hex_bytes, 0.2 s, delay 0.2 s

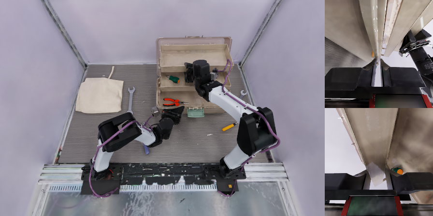R 122 628 601, -3 41 91, 1 91 -41, 43. L 94 757 427, 34 13 93, 0 -99 14, 13. Camera 864, -1 87 49, 100 1 0

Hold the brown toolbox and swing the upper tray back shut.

8058B474080E7F8804B828077FF7FD800800800FFF
